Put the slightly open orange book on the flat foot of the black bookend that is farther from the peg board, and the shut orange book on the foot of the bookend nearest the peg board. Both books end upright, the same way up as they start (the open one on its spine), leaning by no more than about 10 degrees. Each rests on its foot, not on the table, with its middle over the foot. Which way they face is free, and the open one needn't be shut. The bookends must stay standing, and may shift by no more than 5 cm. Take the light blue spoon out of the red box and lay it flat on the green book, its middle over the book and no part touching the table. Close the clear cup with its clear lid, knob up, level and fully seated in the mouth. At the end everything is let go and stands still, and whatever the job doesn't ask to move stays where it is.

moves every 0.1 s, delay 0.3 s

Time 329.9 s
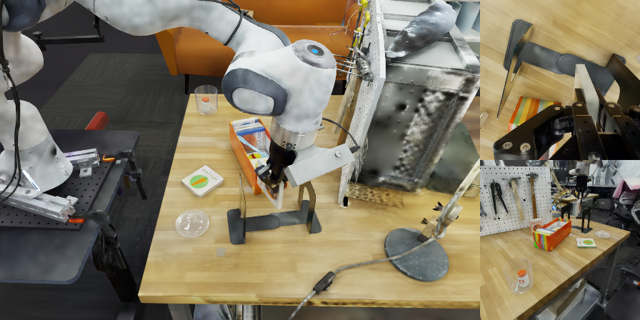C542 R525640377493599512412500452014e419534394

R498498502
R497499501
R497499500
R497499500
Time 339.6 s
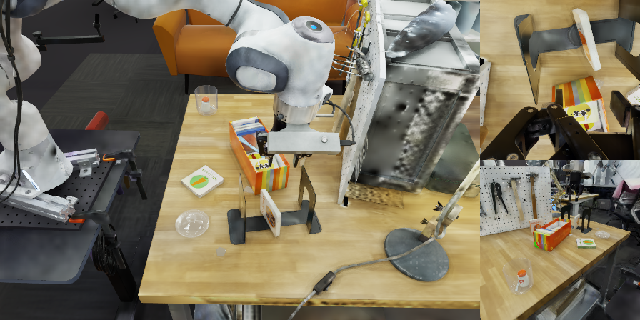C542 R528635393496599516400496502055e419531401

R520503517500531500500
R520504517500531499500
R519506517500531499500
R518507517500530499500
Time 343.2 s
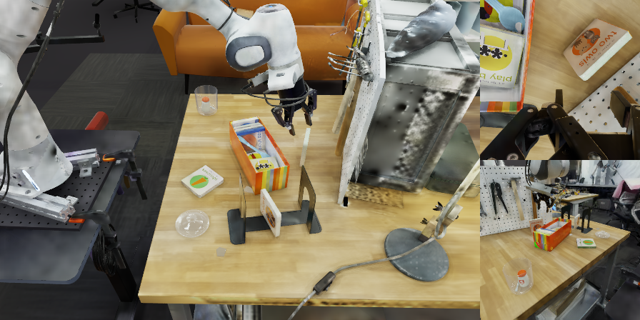C542 R548645442530595493586476544055e420538445

R523517525494527497500
R522517524494525498500
R521516520494519498500
R520516517494515498500
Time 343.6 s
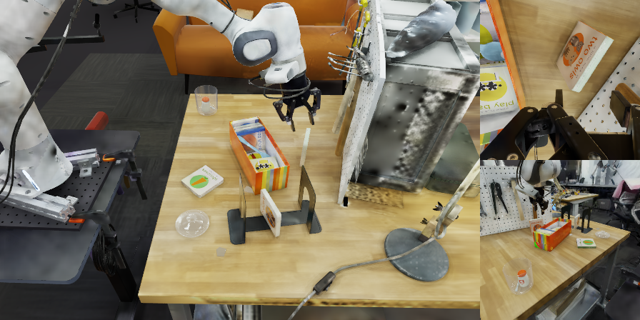C542 R551647449527595483596475514055e421547453

R518516515494512498500
R516515514494510498500
R514514514494509498500
R513514513495508499500
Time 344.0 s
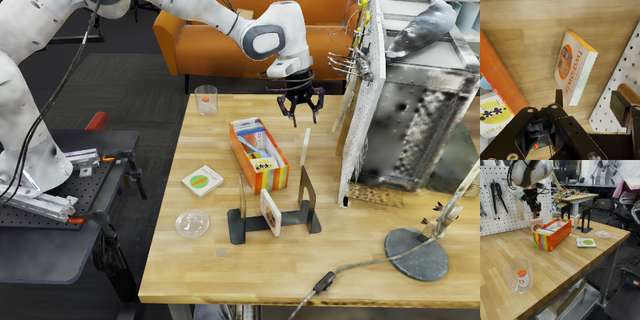C542 R553649454524594477597474497055e423554457

R511513511495506499500
R511513510495505499500
R511514510495505499500
R511513508496504499500
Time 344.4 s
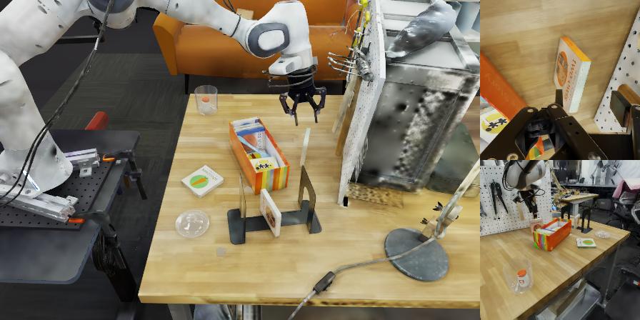C542 R555650456522594474596474488055e425560458

R510513506496502499500
R509512504496500499500
R507512503496500499500
R506511503496499500500
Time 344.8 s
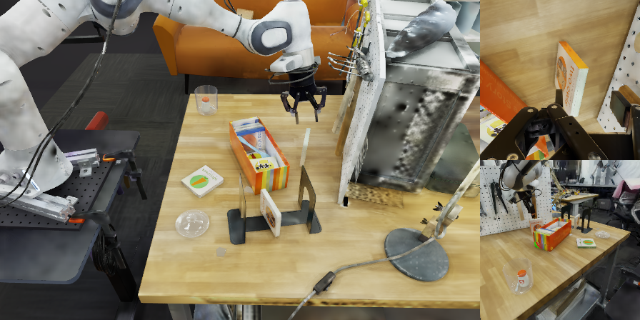C542 R556650458521594472595473483055e426563458

R505511504497499500500
R506509504497499499500
R507505506
R506500507
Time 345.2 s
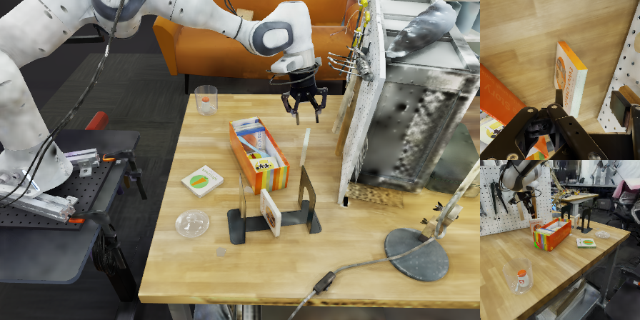C542 R556652458521593470595473482055e427565457

R504496507
R502495505
R500496502
R498498500
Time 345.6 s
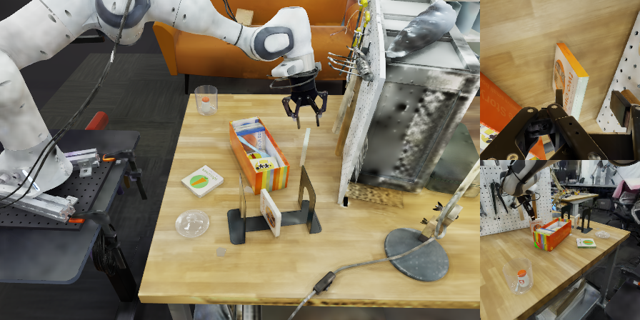C542 R557655459522592467595472484055e428569457

R497500500
R496500500
R497500501
R497499500
